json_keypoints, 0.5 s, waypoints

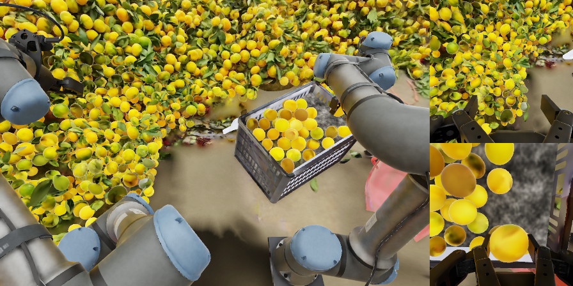R 534 -555 367, -1 0 -100, 52 -85 -1, 53. L 378 377 601, 47 -2 -88, 0 -100 2, 88. Camera -154 -26 1125, 57 -3 -82, -2 -100 2
{"right": {"points": [535.3, -554.8, 486.7, 515.1, -523.4, 366.9, 553.2, -585.8, 366.4]}, "left": {"points": [321.5, 379.5, 707.3, 377.8, 323.5, 602.6, 377.9, 431.0, 600.3]}}

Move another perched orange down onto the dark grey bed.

{"right": {"points": [549.6, -577.3, 444.1, 535.2, -556.2, 324.3, 561.0, -598.5, 324.0]}}
